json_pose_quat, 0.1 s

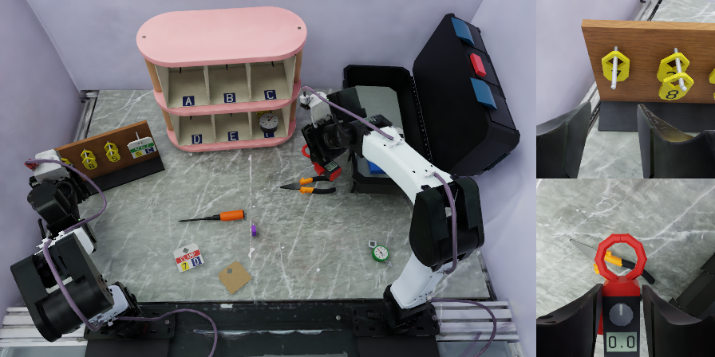R 393 -141 141, 50 35 -79, 59 -81 1, 34. L 324 487 130, 90 39 -20, 40 -92 0, 41. Camera -185 13 961, 52 -3 -85, -2 -100 2
{"right": {"position": [0.393, -0.141, 0.141], "rotation": [0.095, -0.899, -0.296, -0.309], "gripper": 0.034}, "left": {"position": [0.324, 0.487, 0.130], "rotation": [0.128, -0.759, -0.160, -0.619], "gripper": 0.041}}

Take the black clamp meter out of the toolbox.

{"right": {"position": [0.363, -0.071, 0.128], "rotation": [0.149, -0.837, -0.416, -0.322], "gripper": 0.000}, "left": {"position": [0.324, 0.487, 0.131], "gripper": 0.042}}
